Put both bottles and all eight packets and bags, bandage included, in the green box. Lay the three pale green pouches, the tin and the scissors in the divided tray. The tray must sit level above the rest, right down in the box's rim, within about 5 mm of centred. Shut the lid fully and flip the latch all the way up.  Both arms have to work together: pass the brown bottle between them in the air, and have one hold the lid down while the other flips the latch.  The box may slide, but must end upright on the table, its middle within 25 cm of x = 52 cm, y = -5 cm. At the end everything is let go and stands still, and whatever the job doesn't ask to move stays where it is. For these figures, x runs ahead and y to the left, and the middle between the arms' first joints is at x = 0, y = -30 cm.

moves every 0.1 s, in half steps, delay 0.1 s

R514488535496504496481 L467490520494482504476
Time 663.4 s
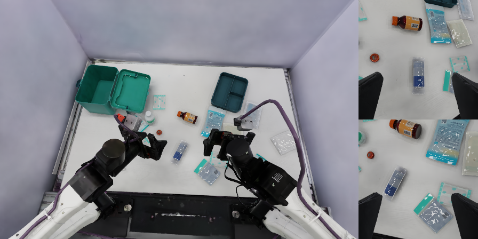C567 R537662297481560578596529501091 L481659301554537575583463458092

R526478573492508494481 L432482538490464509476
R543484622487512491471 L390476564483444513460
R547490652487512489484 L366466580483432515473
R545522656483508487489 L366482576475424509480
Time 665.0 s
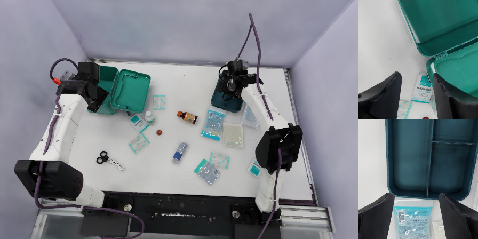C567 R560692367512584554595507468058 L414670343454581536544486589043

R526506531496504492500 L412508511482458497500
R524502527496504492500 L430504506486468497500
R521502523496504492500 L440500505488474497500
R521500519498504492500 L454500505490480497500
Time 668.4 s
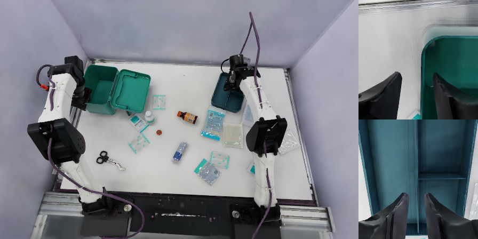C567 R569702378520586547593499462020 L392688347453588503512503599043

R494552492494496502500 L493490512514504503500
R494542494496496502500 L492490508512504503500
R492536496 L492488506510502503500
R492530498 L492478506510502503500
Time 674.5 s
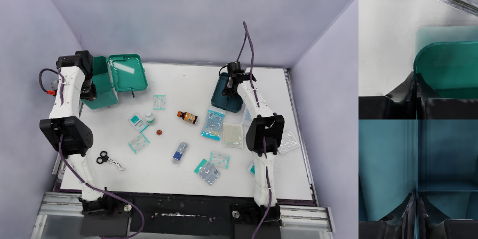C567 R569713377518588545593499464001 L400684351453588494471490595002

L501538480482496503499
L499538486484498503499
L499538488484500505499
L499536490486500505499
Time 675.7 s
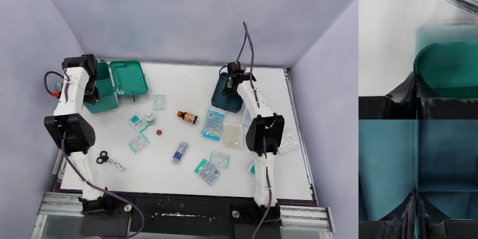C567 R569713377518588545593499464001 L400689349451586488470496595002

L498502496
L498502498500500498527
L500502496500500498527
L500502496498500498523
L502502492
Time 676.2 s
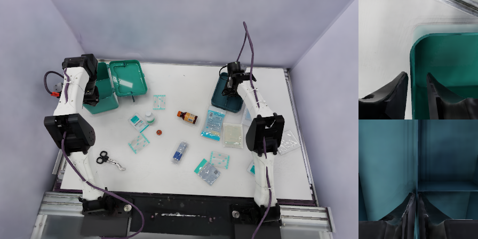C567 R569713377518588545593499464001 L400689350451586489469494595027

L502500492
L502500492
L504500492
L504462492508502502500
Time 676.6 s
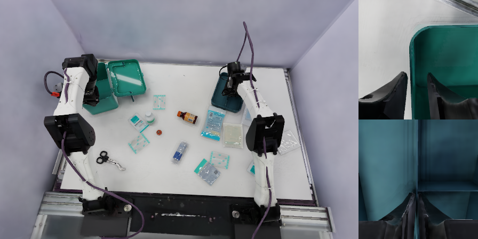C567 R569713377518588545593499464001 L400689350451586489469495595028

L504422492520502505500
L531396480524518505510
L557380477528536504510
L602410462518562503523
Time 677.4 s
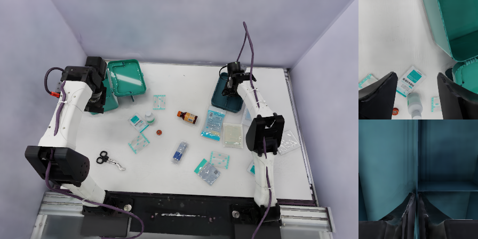C567 R569713377518588545593499464001 L423670335451586518513487598055

L623542479498596502500
L629542479500600500500
L637542480502600500500
L637542480502600500500
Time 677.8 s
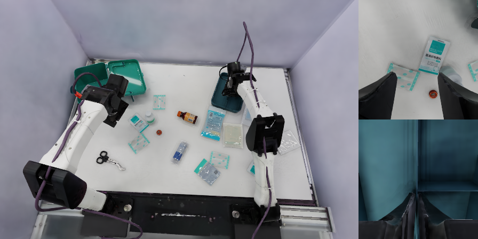C567 R569713377518588545593499464001 L438676327460586531551493586055

L635542480502600500500
L631542478504600500500
L629540479504600500500
L627538477506600500500
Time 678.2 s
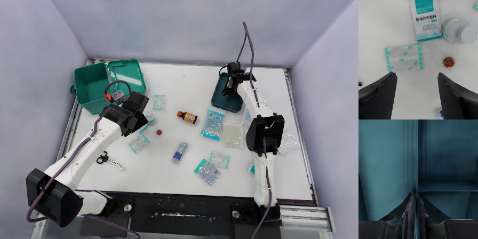C567 R569713377518588545593499464001 L456683320476587544585497553055

L629534479506602500500
L627534477506602500500
L627532477506602498500
L627532475506588498500
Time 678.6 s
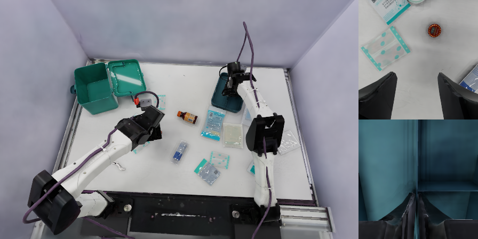C567 R569713377518588545593499464001 L472688313496587549600500508055

L629536471506574496500
L623536471506558496500
L611544472504546496500
L591542479502536496500
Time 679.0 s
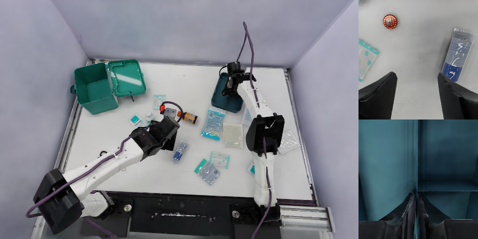C567 R569713377518588545593499464001 L488692307513586549596501473055

L579536483502530496500
L569532486502526496500
L565528488502524494500
L562522492502520494500
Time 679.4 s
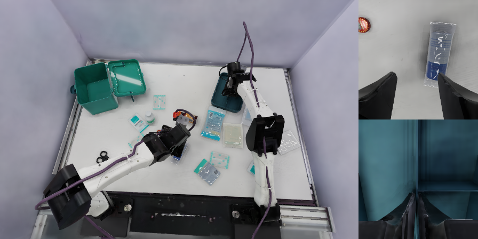C567 R569713377518588545593499464001 L496696303517587547592503461055

L558518495502518492500
L552516497502516492500
L552512497502514492500
L546510501502512492500
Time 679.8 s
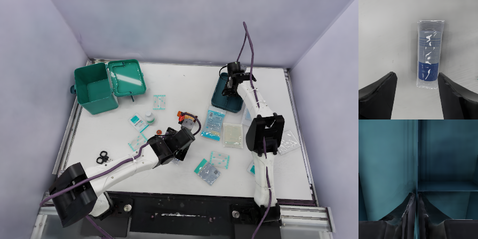C567 R569713377518588545593499464001 L499698301519587546590504456055

L542508504502510492500
L538506506502508492500
L537502508501508490500
L537502508501508490500
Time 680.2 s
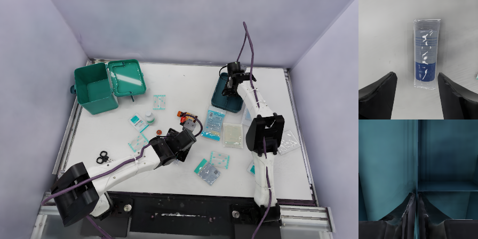C567 R569713377518588545593499464001 L500699300519587546589504454055

L537502508501508490500
L533502508502506492500
L526498504502504492500
L518496503502502494500
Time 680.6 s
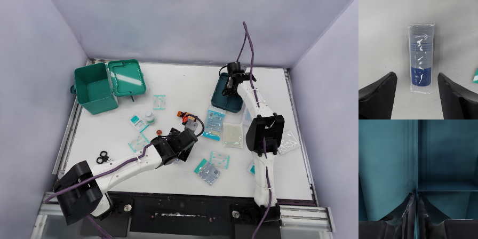C567 R569713377518588545593499464001 L503700301522586545588502453055

L508494502
hold
hold
hold
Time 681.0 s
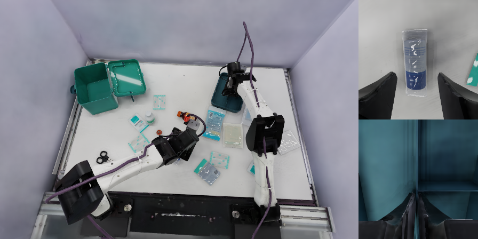C567 R569713377518588545593499464001 L505699301525585546588500452055

L496500500
L496500500
L496500500
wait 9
L496518500
L496534502
L496552502
L496568502
L494574500
L496568502
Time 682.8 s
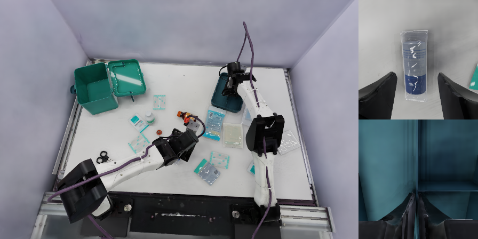C567 R569713377518588545593499464001 L505703301525585546588500452055

L498552502
L500544502
L498538502
L496538500
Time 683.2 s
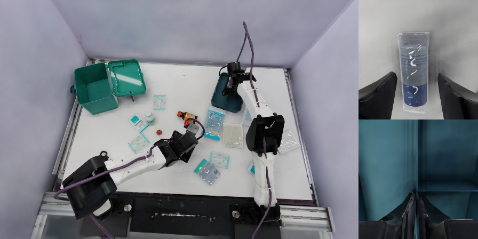C567 R569713377518588545593499464001 L505709301525585546588500452055

L494538498
L492538498
L492534498498498502495
L490528497498498502495
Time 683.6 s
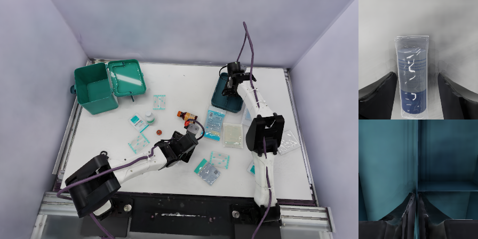C567 R569713377518588545593499464001 L506711302525585546588500452055

L490524497498498502491
L490522497498500502491
L490522497498500502491
L490522497498500502491
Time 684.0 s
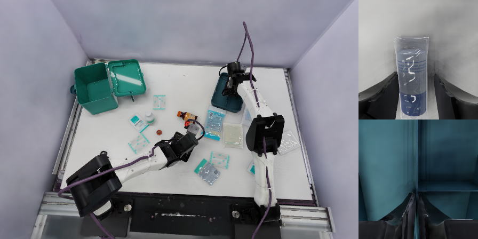C567 R569713377518588545593499464001 L506712302525585546588500452044

L490520497498500504491
L494514498500500502491
L498506500500500500491
L496506500500500502491
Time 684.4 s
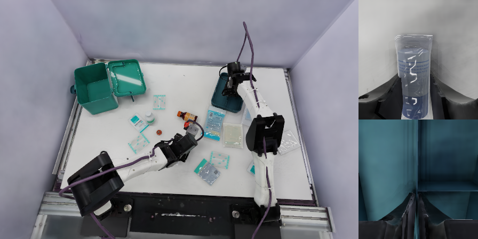C567 R569713377518588545593499464001 L506714301526585546587500452030

L494506498498500502491
L492506496498500504491
L492506496498500504491
L492506496498500504491
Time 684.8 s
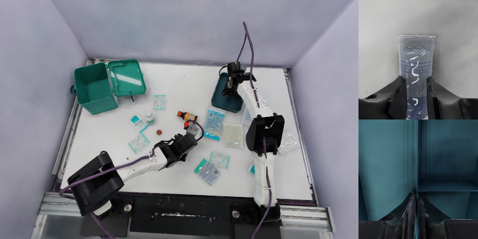C567 R569713377518588545593499464001 L506714302526585546587499452022

L492506496498500504491
L492506496498500504495
L492506496498500504495
L492506496498500504495
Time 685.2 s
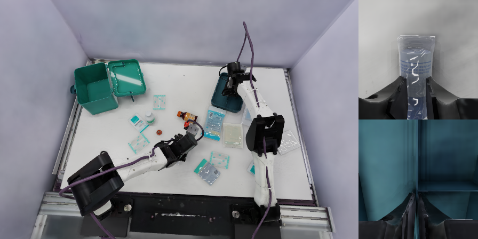C567 R569713377518588545593499464001 L506714302526585546587499451021

L492506496498500504506
L492506496
L492504496
L492506496
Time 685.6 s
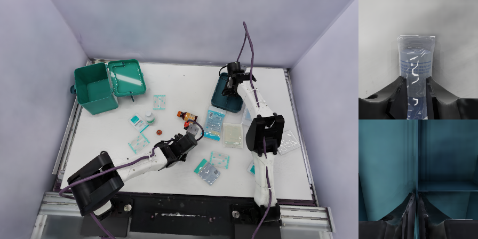C567 R569713377518588545593499464001 L506714302526585546587499451021

L492506496
L492506496
L492506496
R500460500506500500499 L492466496498498504490
R500420500512500501499 L492426496
R493368490522500501499 L494370496
R487316485532500502499 L500318500
R462304462534478502499 L501278520507500490490
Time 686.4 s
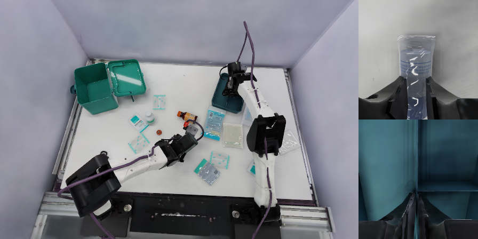C567 R569710374518588544593498464001 L503709300520588542587503451021

R435314448532456502499 L488270527509500489490
R399372418522430501499 L433320548508486496490
R370426401514412501499 L393368562506476504490
R358464392508404500499 L362422576506470506490
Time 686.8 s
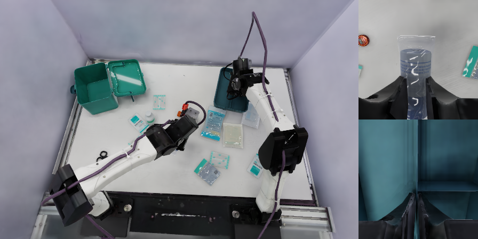C567 R561687360508584554599500485001 L498680308520586547590502457021

R355474388506402502499 L355444589508468506490
R356464392510402503499 L361448596516470501490
R358454392512402505499 L366450602518472499490
R359452388512402505499 L370454604520474499490
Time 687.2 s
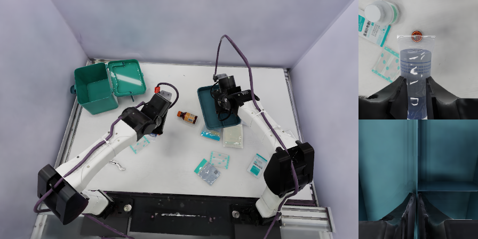C567 R545689341489587548597499524001 L476679321506587548596508475021

R359456384510402507499 L374456607522476501490
R361466378506402506499 L378454615524476501490
R362474370502402506499 L383456623526476500490
R366480363500402504499 L383454633528476500490
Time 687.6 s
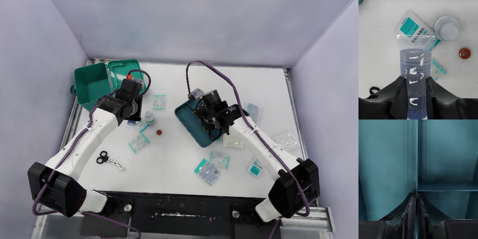C567 R525686322470587539577498564001 L451679334493587549599513492021

R371486355496402502499 L382450635530476500490
R377504353496410502499 L380446639532474502490
R383520352494416502499 L378446639532474504490
R392546364496432504499 L376448639530474504490
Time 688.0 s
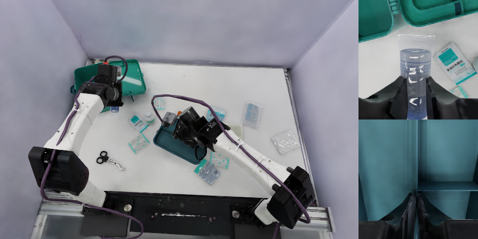C567 R507687302458588521541498591001 L430680349482585550598516509021

R399566376496444506499 L370448638530474506490
R408578399496458508499 L369450634529478508490
R413576421497466510499 L371452626525482509490
R423558444499474514499 L386452609521486509490
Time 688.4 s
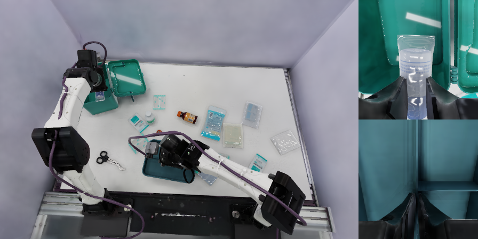C567 R495697282458590507515500599001 L408680368472581551595517525021

R429540458501478516499 L401456592516488507490
R444530473501484516499 L428458566514492505490
R457530484499488514499 L445458551512496505490
R469534490499492512499 L468492532506498502490
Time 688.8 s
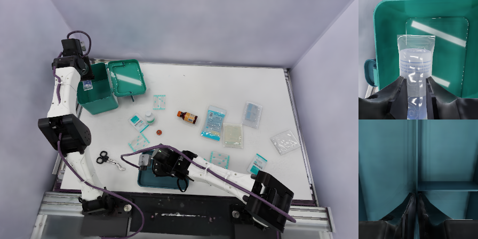C567 R489705277456590504507499600001 L391681381466578552593518533021

R475538491497492510499 L483524523500500500490
R477534491497492510499 L493558514496500498490
R474530494497492512499 L495576516494502496490
R474518494499492512499 L493572518498502498490
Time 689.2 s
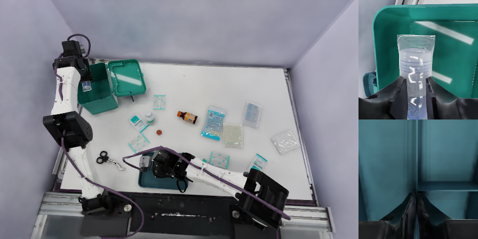C567 R489711276456590504507499600001 L388690382466582547593520532021

R475508491497492512499 L490560527504502498490
R479504491496494508499 L490540529508500500490
R481504491496494508499 L492524535514502499490
R481504491496494508517 L494512536516502501490
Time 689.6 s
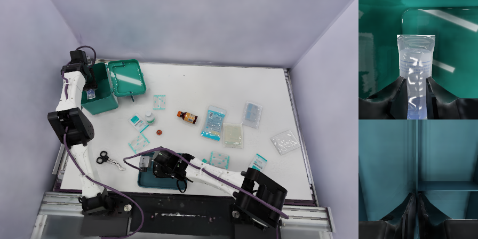C567 R488712277454589504507499600001 L386705381467586539593521531021

R483504491496494506517 L496508536514502499490
R485502491496494506515 L496500538516502501490
R491504490496494504500 L496496536516502499490
R495504490 L498486534514502501490
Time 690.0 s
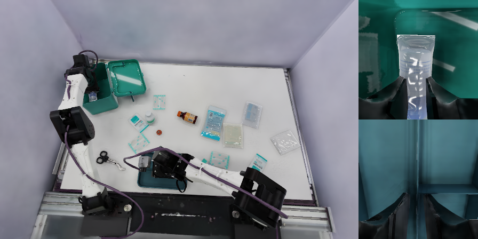C567 R486713277452588503506500600017 L386712381468587538593521530021

R500502494 L498490528512502499490
R502502494 L500488526512500499490
R502502496 L501486522510500499490
L501484520508500500490
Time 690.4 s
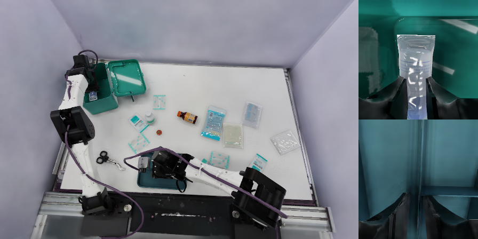C567 R485713276451587501504501600017 L385713383468586540593521531021

L501484518508500500490
L503484518508500500490
L503482516508500500490
L503482514508502500490
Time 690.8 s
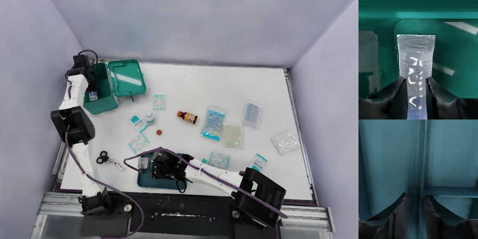C567 R485713275451587501503501600017 L385713383467585540593521531021

L503482514508500500490
L503484514508500500490
L501484514506500500490
L501484512506500500490
L501484512506500502490
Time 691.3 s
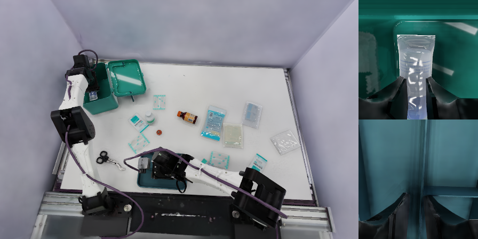C567 R485713275451587501503501600017 L385712384468585542593520531021

L502494502
hold
hold
hold
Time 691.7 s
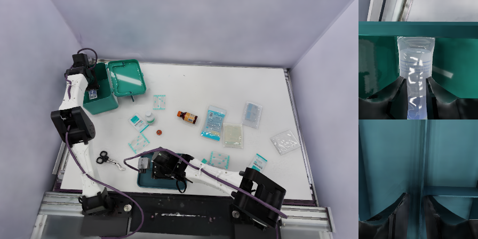C567 R485713275451587501503501600017 L385711385468584543593520531021

L500496498
L498492500
L498488502
L498488502
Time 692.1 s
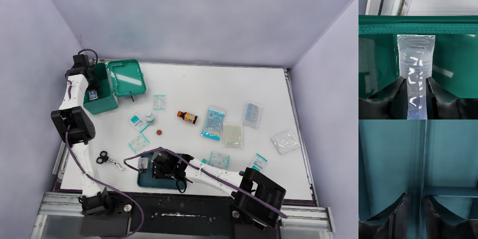C567 R485713275451587501503501600017 L385712385468585542593520531021

L500488502
L500490502
L500490502
L500490502
L500490502
L498490500502500500516
L498490500502500500516
L500494500502500500514
hold
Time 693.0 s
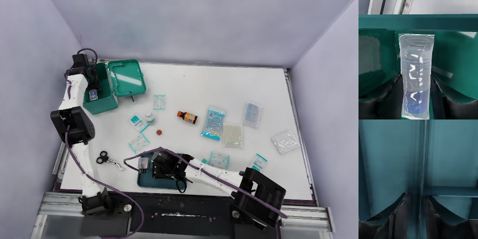C567 R485713275451587501503501600017 L385711385468584543593520531035

L502506500
L500510498
L500508498
L500508498
L500508498
L504470498500500500500
L508434496504500502500
L512384495510500503500
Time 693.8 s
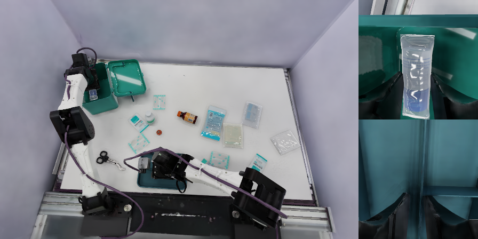C567 R485713276451587501503501600017 L385710385468584544593519531036

L514336495518500505500
L524298497526502506500
L536284494529502508500
L574322468516504501512
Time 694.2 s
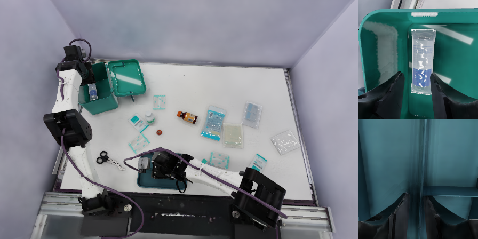C567 R485713276451587501503501600017 L386691384466580550593518533036

L609368446500504492512
L641430418481508483513
L657468405471508478505
L660494395462510474500
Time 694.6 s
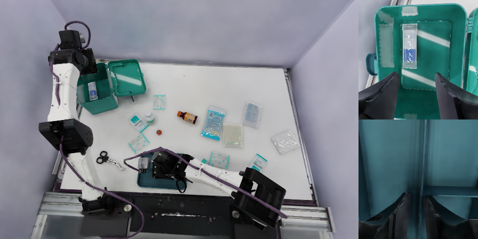C567 R485713276451587501503501600017 L402668380470577556594514531050

L658506389458510470500
L658514387456510468500
L660516385454510467500
L656520389456510466500
